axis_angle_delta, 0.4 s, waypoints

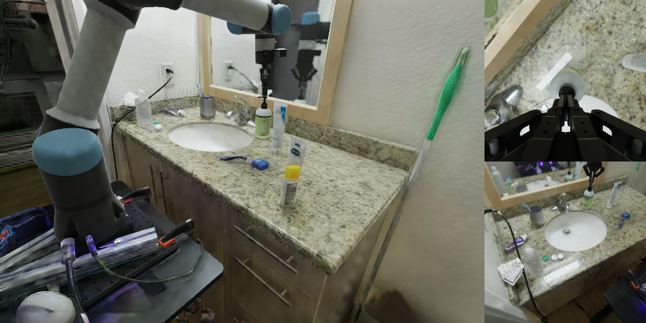R 714 36 199, 5 -5 -100, -76 -65 -1, 4. Camera -92 -575 375, 66 60 -45, 68 -73 3

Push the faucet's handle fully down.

position: 2.0 5.0 1.4; rotation: -0.14 0.64 0.75 0.5; gripper: 1.8
